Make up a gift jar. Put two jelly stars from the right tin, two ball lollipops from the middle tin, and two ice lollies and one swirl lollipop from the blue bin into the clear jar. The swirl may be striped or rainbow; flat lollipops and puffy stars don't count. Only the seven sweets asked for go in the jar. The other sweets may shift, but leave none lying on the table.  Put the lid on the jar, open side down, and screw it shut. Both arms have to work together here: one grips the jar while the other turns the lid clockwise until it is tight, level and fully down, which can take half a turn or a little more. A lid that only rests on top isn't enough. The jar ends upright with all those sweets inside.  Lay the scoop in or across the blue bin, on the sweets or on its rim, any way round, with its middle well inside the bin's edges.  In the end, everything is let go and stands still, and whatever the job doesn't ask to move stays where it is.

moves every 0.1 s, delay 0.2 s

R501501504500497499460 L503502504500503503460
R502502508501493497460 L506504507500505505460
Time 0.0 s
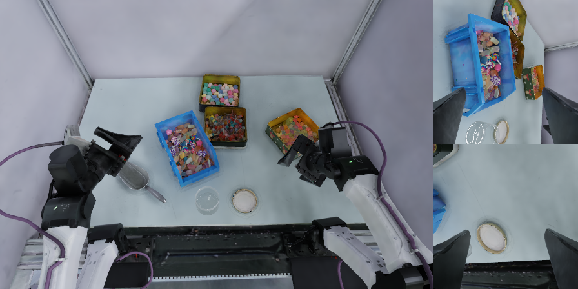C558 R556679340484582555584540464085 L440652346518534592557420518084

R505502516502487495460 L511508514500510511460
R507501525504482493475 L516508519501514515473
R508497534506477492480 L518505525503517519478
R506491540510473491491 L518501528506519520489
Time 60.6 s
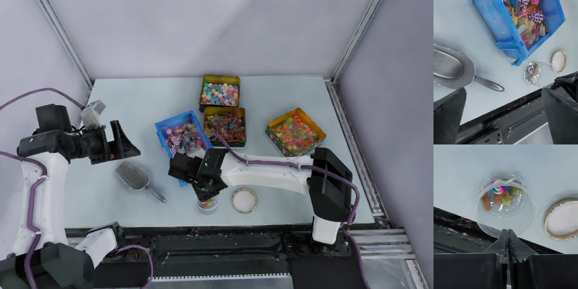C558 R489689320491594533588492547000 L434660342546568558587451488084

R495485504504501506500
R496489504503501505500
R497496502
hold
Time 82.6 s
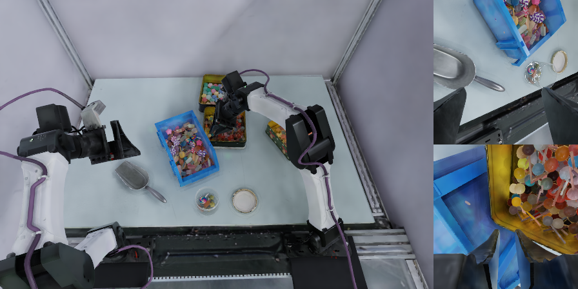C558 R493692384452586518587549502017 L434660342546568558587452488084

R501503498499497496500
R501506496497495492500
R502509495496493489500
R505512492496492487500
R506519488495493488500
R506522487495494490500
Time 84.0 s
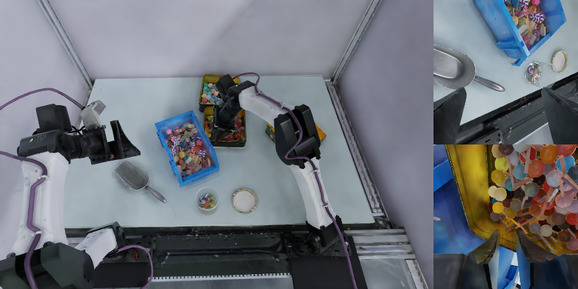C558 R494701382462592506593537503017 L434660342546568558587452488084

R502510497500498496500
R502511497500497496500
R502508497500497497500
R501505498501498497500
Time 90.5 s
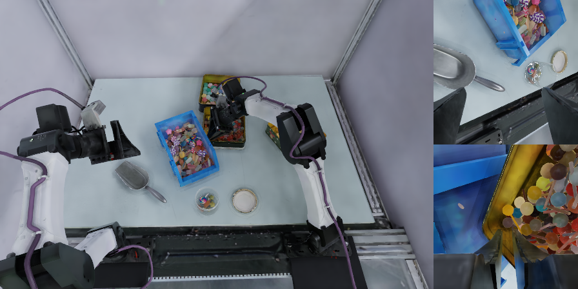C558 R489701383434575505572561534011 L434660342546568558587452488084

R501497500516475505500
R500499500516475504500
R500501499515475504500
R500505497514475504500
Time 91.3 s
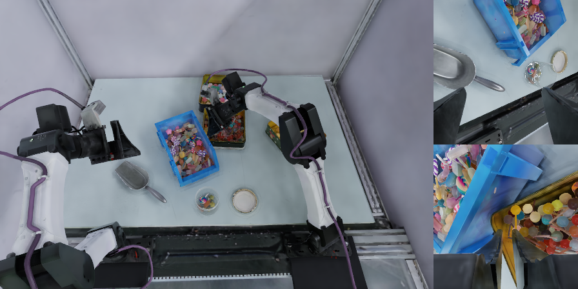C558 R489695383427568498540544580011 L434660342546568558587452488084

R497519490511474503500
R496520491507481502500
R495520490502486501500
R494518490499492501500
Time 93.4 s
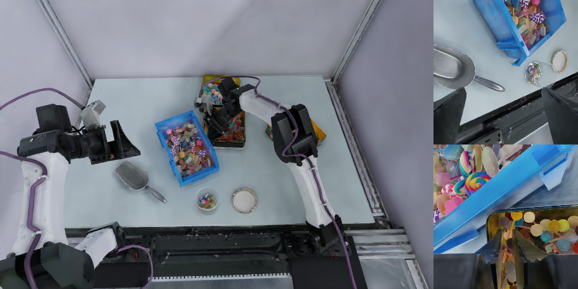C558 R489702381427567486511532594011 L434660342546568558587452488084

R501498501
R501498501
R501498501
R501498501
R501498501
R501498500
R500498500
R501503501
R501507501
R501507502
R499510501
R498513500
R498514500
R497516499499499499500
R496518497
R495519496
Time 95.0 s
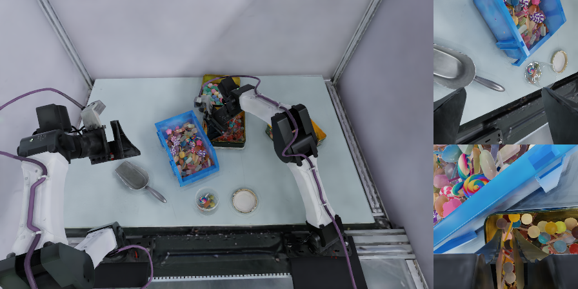C558 R488702381426566487511531594011 L434660342546568558587452488084

R494519496499498499500
R494520497
R495520498
R497520498
R497520499
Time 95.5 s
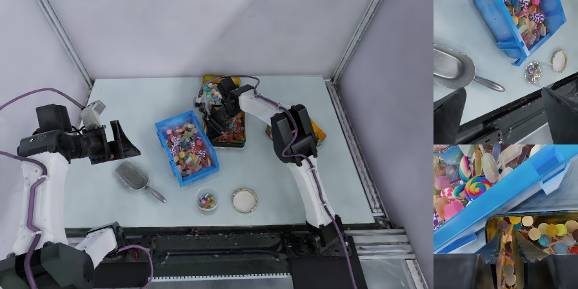C558 R487702381426566486510531595011 L434660342546568558587452488084

R497520499
R497520499
R497519499
R498512499
R498506500
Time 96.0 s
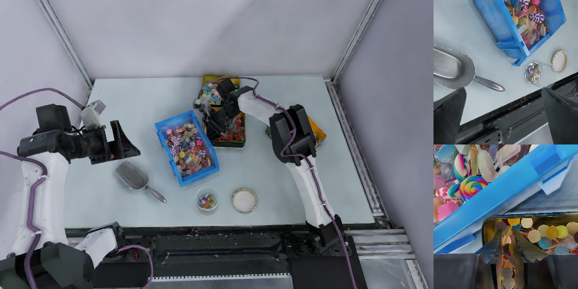C558 R487705381427566485510532594011 L434660342546568558587452488084

R499506499
R500505499
R500506498
R501505498
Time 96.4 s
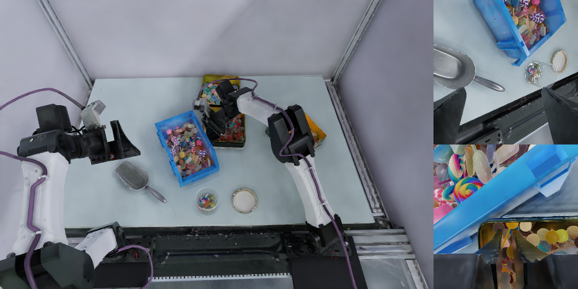C558 R487706381426566485509531594010 L434660342546568558587452488084

R501505498
R501505498
R501505498
R502502498
R502498497
R502498497
R503498496
R503500496498501498500
R502501496
R502503496
R502504496
R502504496
R502504496
R502504497
R502504497
R502504496
R502504496
R502504497
R502504496
R501497498500501499500
R500491499501501500500
R500491499
R501492499
R501493499
R501494498
R501494498
R501494498
R501494498
R501494498
R501494498
R501494498
R501494498
R501494498
R501494498
R501494498
R501489499
R500484500502501500500
R500483500
R500483500
R500485500
R500487499
R501489499
R501491499501501500500
R501491499
R501492498
R501492498
R501492498
R501492498
R501492499
R501492498
R501492498
R501492498
R501492498
R500484501503500501500
R498477503505500502500
R502475501503500501500
R505473499501501500500
R505473499
R505473499
R504476499
R504479499
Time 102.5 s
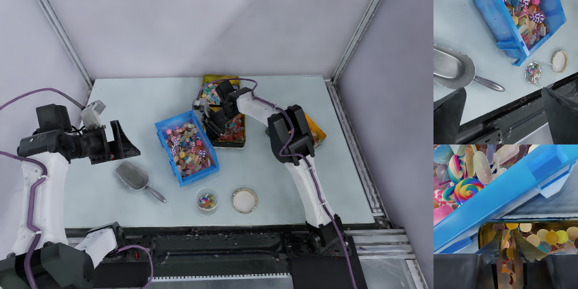C558 R487706381426566485509531595010 L434660342546568558587452488084

R503481500
R502484500501500501500
R502487500
R502487500
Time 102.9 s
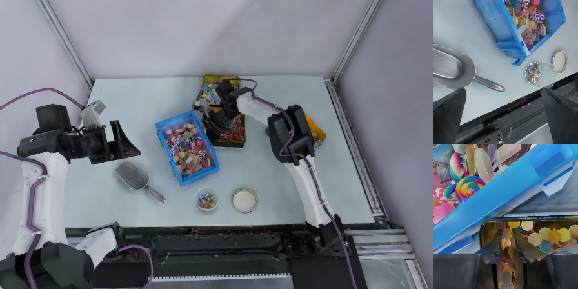C558 R487706380427566485509532594010 L434660342546568558587452488084

R502487500
R502487500
R502486500
R502487500
R502487501
R501488502
R500489503
R500493503
R500498502
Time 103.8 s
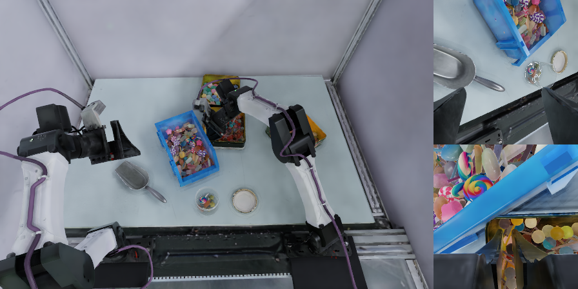C558 R487703380427566484509532594010 L434660342546568558587452488084

R500502502
R500503501
R500503501
R499503500
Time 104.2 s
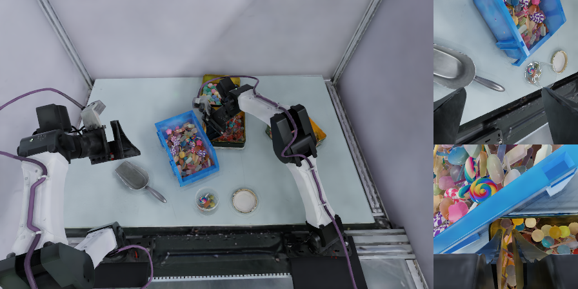C558 R487702380426566485509531595010 L434660342546568558587452488084

R499502500
R499503500
R499503500
R499502500
R499502500
R500502500
R500502500
R500503500
R500503499
R500502499
R500503499
R500502499
R499504500
R498505501
R498508501
R499510501
R500511501
R500511500499500499500
R500512499
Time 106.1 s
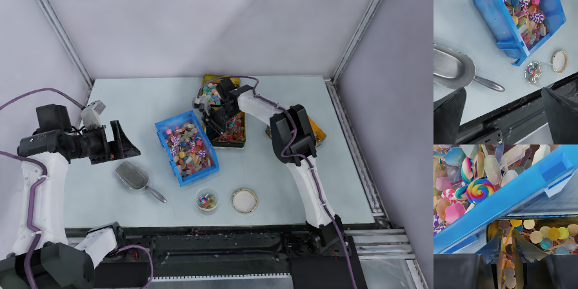C558 R487702381426566485508530595010 L434660342546568558587452488084

R501513497497500498500
R501512498497500498500
R502510498
R501508499
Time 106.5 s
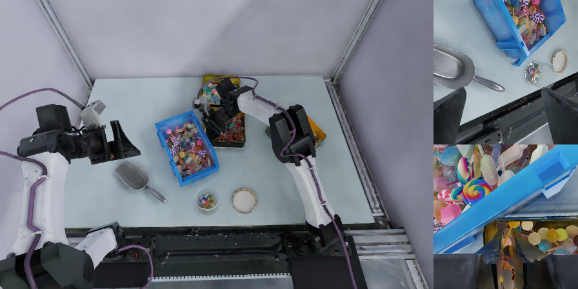C558 R487703381426566486508530595010 L434660342546568558587452488084

R501505499
R501504499
R501504499
R501504500
R501503500
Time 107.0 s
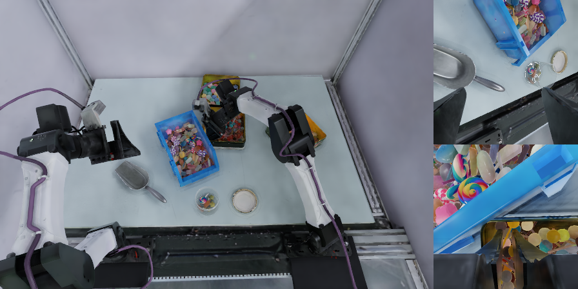C558 R487705381427566485509531595010 L434660342546568558587452488084

hold
hold
hold
hold
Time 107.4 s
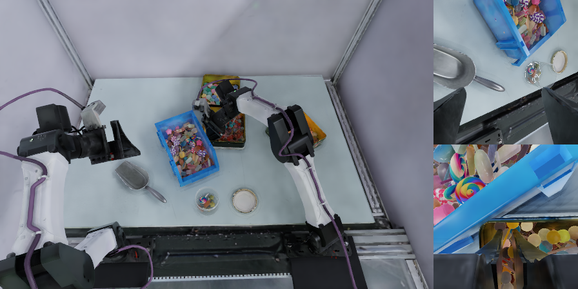C558 R487706381427566484509532594010 L434660342546568558587452488084

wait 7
R501502499
R501504498
R501504498
R501504498
R501504499
R501504499
R501504499
R501504499
R501504499
R501504499
R501504499
R501504499
R501504499
R501504499
R501504499
R502504499
R502504499
R502504499
R502504499
R502504499
R502504499
R502504499
R502504499
R502504499
R502504499
R502504499
R502504499
R502504499500501499490
R502504499500501498490
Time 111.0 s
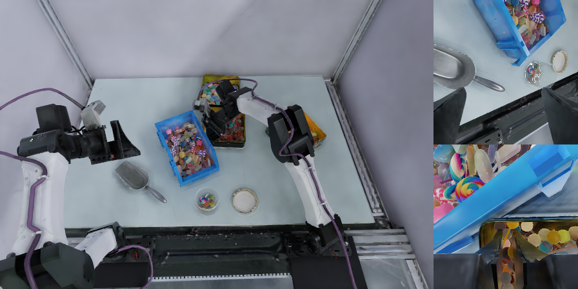C558 R487706381426565484508533594010 L434660342546568558587452488084

R502503499499501498495
R502503499
R502502499
R502502499
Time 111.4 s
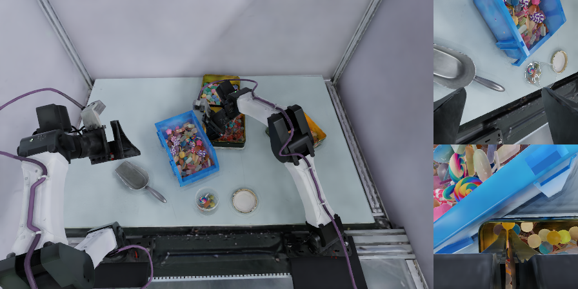C558 R487706381426565484509533594002 L434660342546568558587452488084

R502503500
R502502499
R502493500502500499499
R502483501
R504475501503500500499
R505467502504500500499
R509459504505501501499
R511450506505502503499
R512441509507503505499
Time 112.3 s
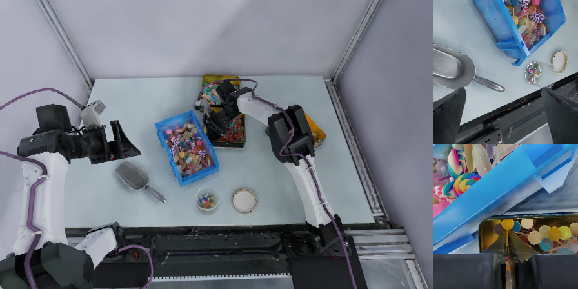C558 R488706380428567484510534594002 L434660342546568558587452488084

R512435511508503507499
R510435513509503508499
R507438512510502508499
R503450509509501508499
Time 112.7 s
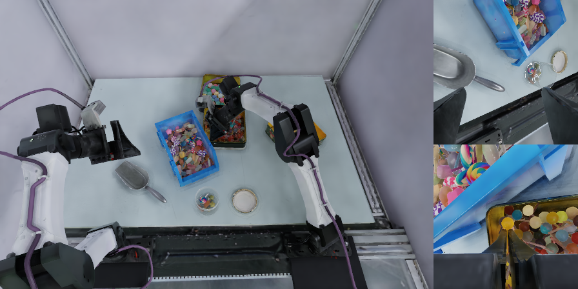C558 R492700380429569486514533594002 L434660342546568558587452488084

R499458508508500507499
R498463507507499507499
R498465507507499507499
R497465508507499507499
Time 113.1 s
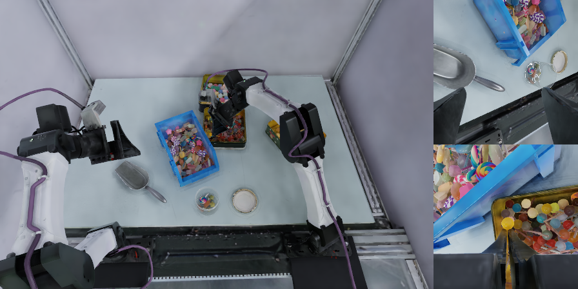C558 R493694381428569489515531594002 L434660342546568558587452488084

R496465509508499508499
R496466509507500508499
R496469508507500507499
R495478506505499506499
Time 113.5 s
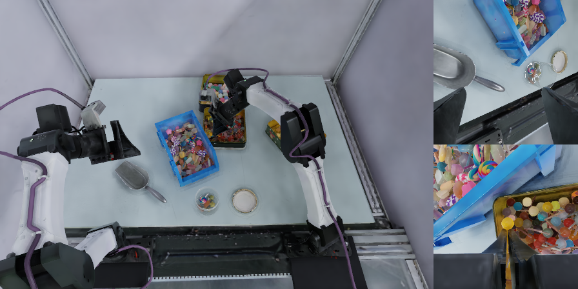C558 R494693381428569489515531594002 L434660342546568558587452488084

R494490504502499504499
R495501502
R497507500
R499510499
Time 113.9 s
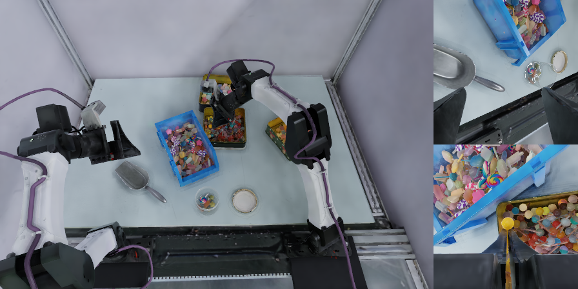C558 R493684383424565494513525596001 L434660342546568558587452488084

R499510499
R500510499
R500510499
R500510499
R500508499
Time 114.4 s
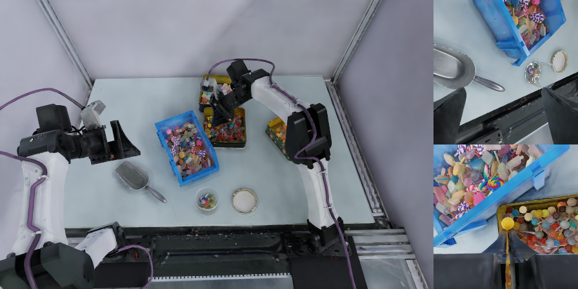C558 R493683384423564494513525596001 L434660342546568558587452488084

R500504499
hold
hold
hold
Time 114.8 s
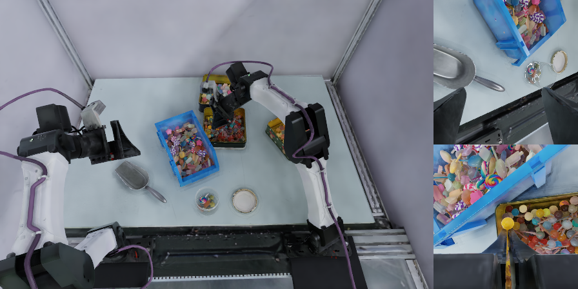C558 R493686383424565492513526596001 L434660342546568558587452488084

R500487499502499498499
R501475500503498496499
R500457492505496491499
R501448482507494486499
R502468465505494483499
R503492453502494482499
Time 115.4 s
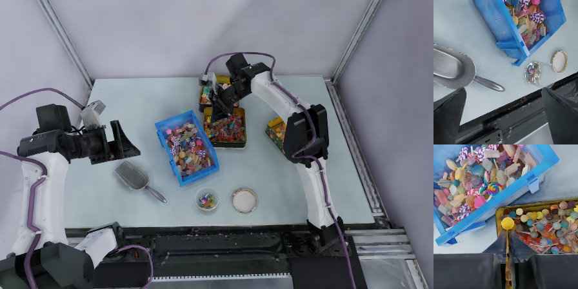C558 R492676386424565495512521597001 L434660342546568558587452488084

R507511449499496482499
R509507455502497485499
R507497462507498488499
R504493466510498491499
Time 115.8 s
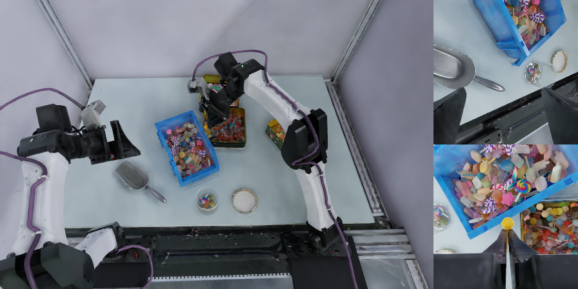C558 R490673373434574490507519598001 L434660342546568558587452488084

R501493468511498492499
R499496468510499492499
R499500466510499491499
R499503463509500491499
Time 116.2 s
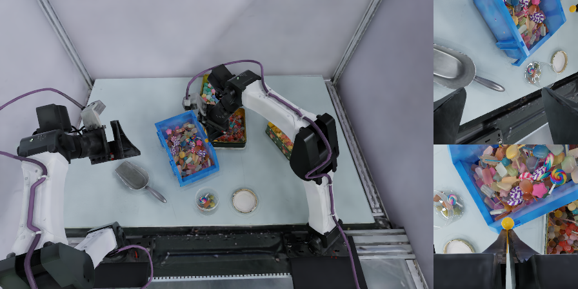C558 R491674362440580490504515599001 L434660342546568558587452488084

R499503460510500490499
R501499473509501493499
R501499474509501493499
R502501473509501493499
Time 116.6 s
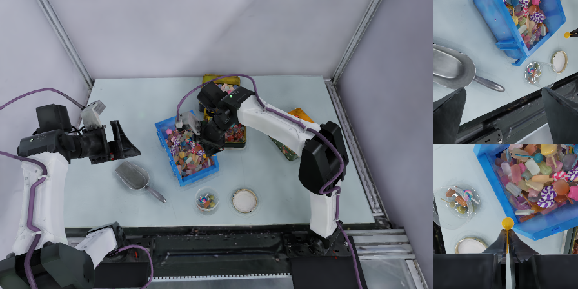C558 R489677347448585491499510599001 L434660342546568558587452488084

R503505465509501491499
R502502470508500492499
R501501473509501494499
R502503480509502495499
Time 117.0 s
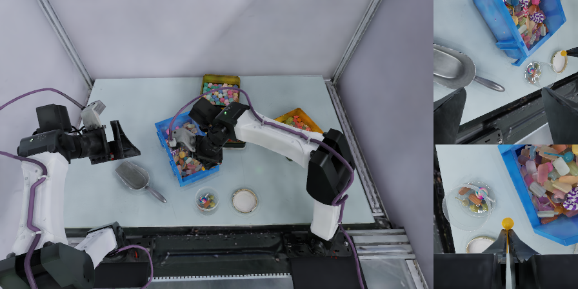C558 R488679336454589493496506600001 L434660342546568558587452488084

R506506480508503494499
R504504481507502495499
R503501487507503497499
R504501492506504498499
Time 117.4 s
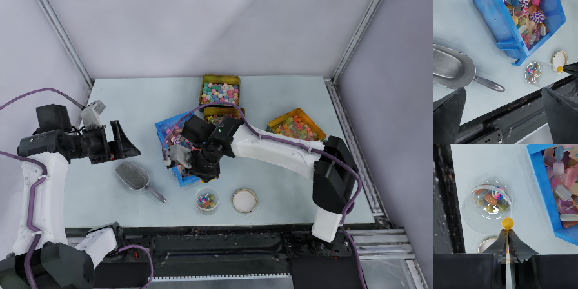C558 R488681327459591495493502600001 L434660342546568558587452488084

R505501495506504499499
R504501496505503500499
R504502495505503500499
R503501496505503500499
